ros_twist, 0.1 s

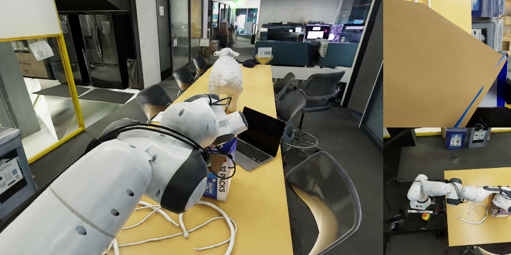R 769 56 177, 2 82 -57, 7 56 82, 66. Camera -7 -272 706, 85 27 -44, 30 -95 -1

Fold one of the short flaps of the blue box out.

twist: {linear: {x: 0.005, y: -0.011, z: -0.005}, angular: {x: -0.29, y: -0.05, z: -0.01}}
gripper: {position: 0.052}
